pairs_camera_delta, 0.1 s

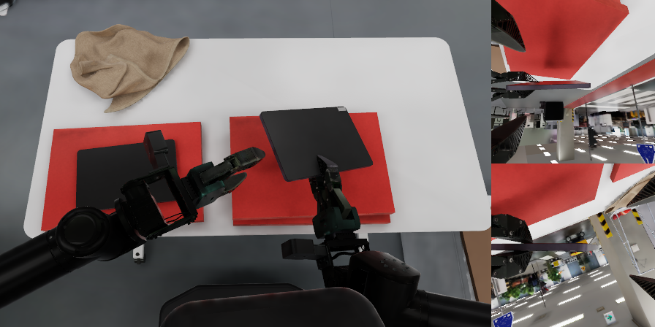R 161 -6 759, -14 -89 43, 39 -45 -81, 10. L 35 -1 705, 80 -30 51, 36 -44 -82, 95. Camera 884, 2 -33 -95

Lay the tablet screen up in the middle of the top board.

R: position x=+0 y=-2 z=+0 rotation rx=+1.0 ry=+1.4 rz=-0.4 grip=-10 | L: position x=-1 y=-3 z=-1 rotation rx=+0.2 ry=+0.0 rz=-0.2 grip=+1
